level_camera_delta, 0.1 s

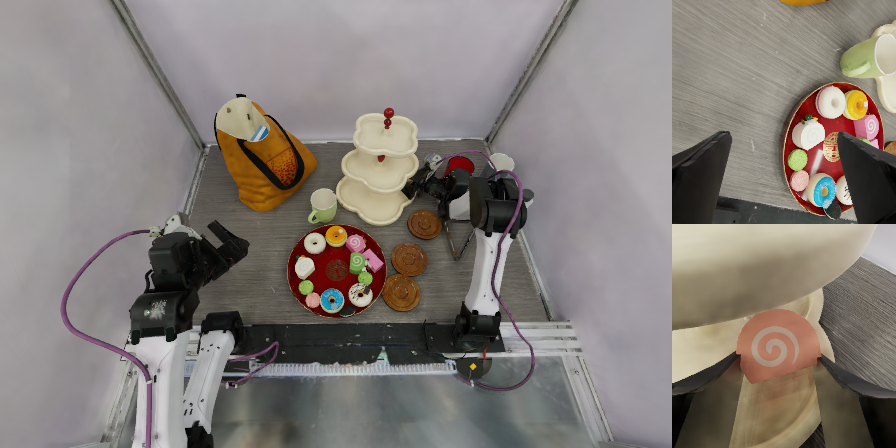R 219 812 641, -77 7 63, 63 0 78, 53. L -275 636 289, -1 60 80, 80 -47 36, 86. Camera 854, -2 87 50, 100 2 0

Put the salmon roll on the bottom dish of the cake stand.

R494496499501500502490 L500500500
